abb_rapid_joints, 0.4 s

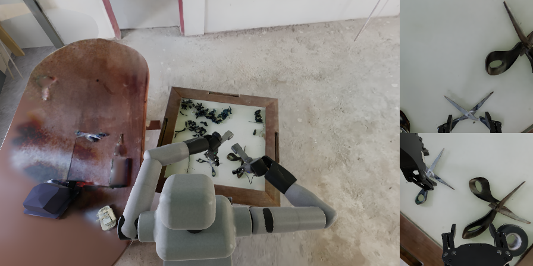R joints 4 74 -30 -120 76 55 -15, 338 -265 58, 30 17 -94, 49 -87 0, 69. L joints -76 -10 105 -54 -131 64 42, 406 -108 32, 0 0 -100, -74 -67 0, 70. Camera -99 -10 1314, 48 -2 -88, -5 -100 0
T_ROB_R: MoveAbsJ [3.8,74.2,-29.9,-120.2,76.3,55.0,-14.5], vmax, fine, tool0;
T_ROB_R: g_MoveTo 69.3;
T_ROB_L: MoveAbsJ [-75.7,-9.8,105.0,-54.2,-130.8,63.9,41.6], vmax, fine, tool0;
T_ROB_L: g_MoveTo 69.8;

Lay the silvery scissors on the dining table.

T_ROB_R: g_MoveTo 70.4;
T_ROB_L: MoveAbsJ [-73.4,-10.7,105.7,-51.9,-126.6,63.3,38.5], vmax, fine, tool0;
T_ROB_L: g_MoveTo 56.8;
